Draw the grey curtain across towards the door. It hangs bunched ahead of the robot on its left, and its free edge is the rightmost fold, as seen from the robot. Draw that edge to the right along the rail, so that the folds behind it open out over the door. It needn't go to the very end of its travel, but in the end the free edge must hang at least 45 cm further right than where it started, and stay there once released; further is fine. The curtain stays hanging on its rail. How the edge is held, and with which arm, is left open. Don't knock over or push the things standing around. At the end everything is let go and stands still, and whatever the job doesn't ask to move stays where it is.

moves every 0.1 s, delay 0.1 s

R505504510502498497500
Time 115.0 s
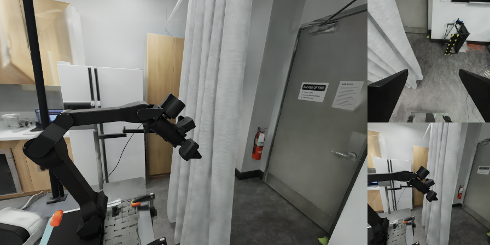C516 R517566377572564527536499407085

R510508520503497495500
R516513534506495492500
R521515543508493489500
R525518550509492486500
R527520553509492486500
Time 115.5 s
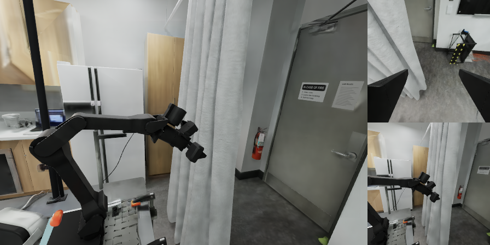C516 R523570389577553535541501409085

R527521554509492486500
R527520554510491485500
R526520555510491485500
R526520555510491485500
R524517549508492487500
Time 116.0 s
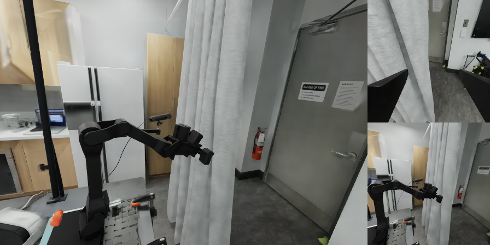C516 R538582418580523555556504417085

R521515544507493488500
R515511531506495492500
R510508521504497494500
R504502511502498497500
R501501504
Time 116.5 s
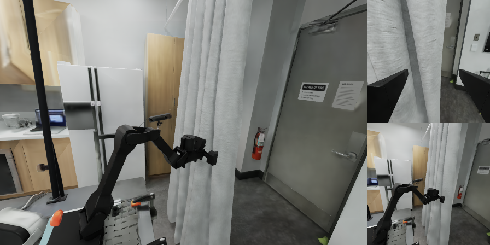C516 R546589435577505564564502423085

hold
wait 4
R507500506
R515500512
R523499519
R527500522
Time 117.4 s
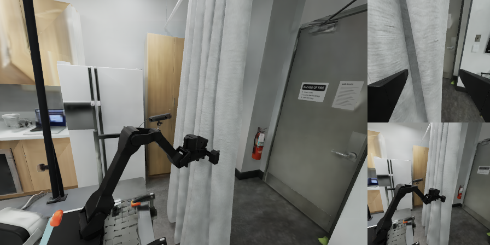C516 R550589439577504564564502423085

R527500523
R525500522
R520500517
R515500513
R510501509
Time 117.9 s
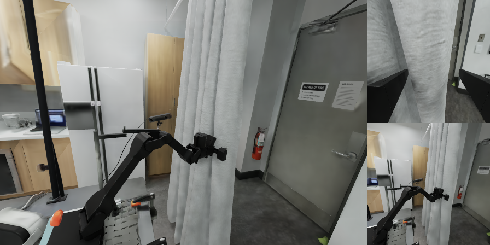C516 R561590448576504564564502424085

R506500506
R503500502
hold
hold
hold
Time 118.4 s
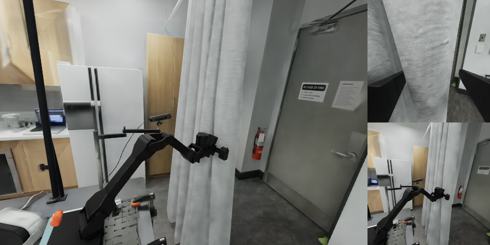C516 R564590451576504565565502424085

R500500500500500500495
R500500499500500500495
R501500498500500500490
R501500498500500500490
R503500491500501500490
R506500484500502500490
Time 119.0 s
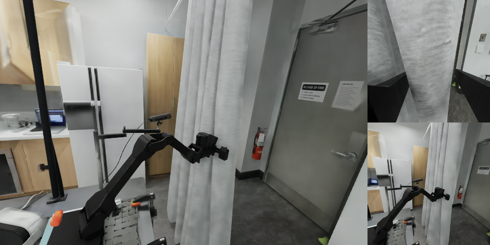C516 R564590450576505565565502424070

R510500473500504500495
R512500465500505500490
R516501455500506500490
R518500448500506500495
R520500444500506500490
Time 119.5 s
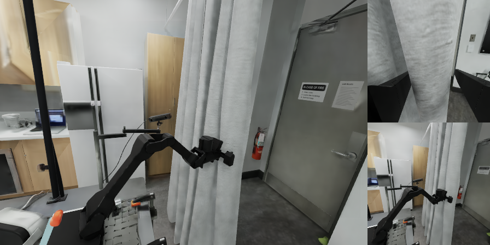C516 R570590435580504559559502420066

R521500442500507500495
R521499442500508500490
R519499442500507500490
R519499443500506500490
R520499442500507500490
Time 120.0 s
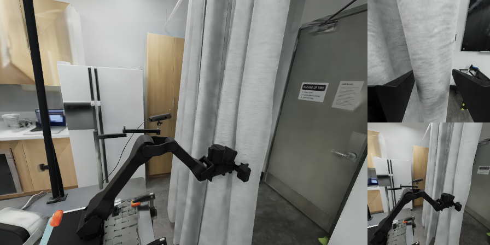C516 R580590406587505549549502413058

R520498442501507500490
R520499442501507500490
R520498441500507500490
R520499443500507500495
R520498442501507500490
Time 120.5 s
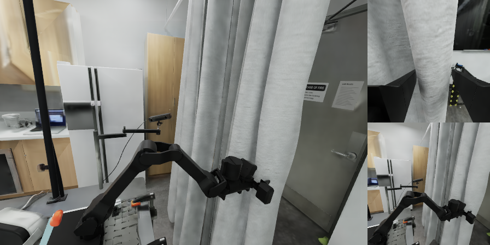C516 R590590377592505539539502408054

R520498442501507500495
R521498440500508500495
R521498441500508500495
R519498444500507499505
R518498447500507499500
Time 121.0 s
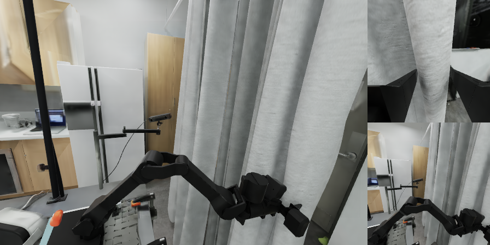C516 R600590349596505528528503404053

R515500456500505500500
R512499463500504500500
R507500476501503500500
R505499485
R503500493
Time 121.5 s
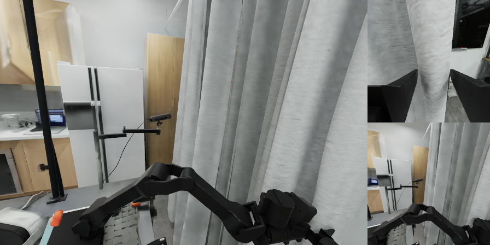C516 R606590331598504520520503402052

R501500497
hold
hold
R499500499500501500534
R498500499500501500534
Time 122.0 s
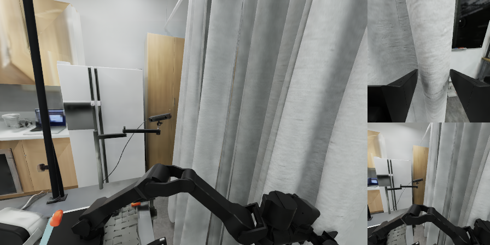C516 R607590329598504520519504402057

R492501498500501500523
R487499497
R474499494500502500500
R464499492
R459500492500503500500
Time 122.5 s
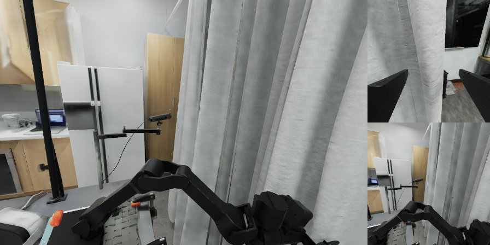C516 R599590327598504517517504401085

R458499491500504500500
R466498493500503500500
R474498495
R487499498
R496500501
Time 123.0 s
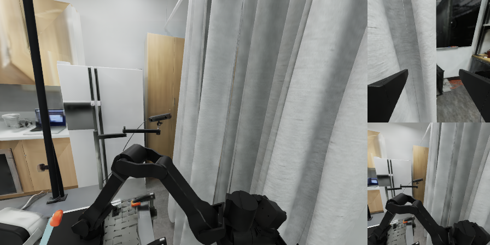C516 R583589323599504513512504401085

R500499501
hold
hold
hold
hold
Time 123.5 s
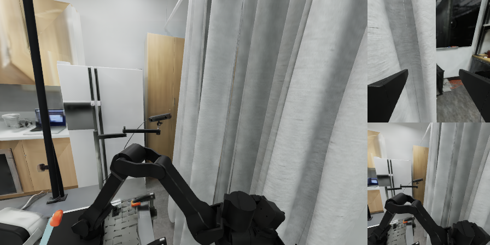C516 R582589323599504513513504401085

hold
hold
hold
hold
hold
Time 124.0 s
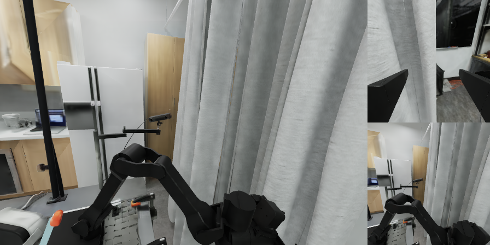C516 R582589323599504513513504401085

hold
hold
hold
hold
hold
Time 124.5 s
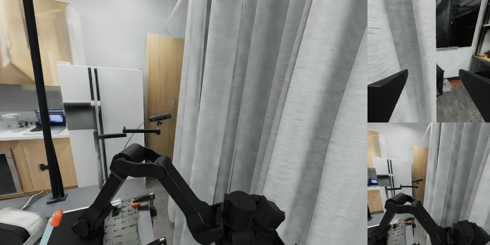C516 R582589323599504513513504401085

done
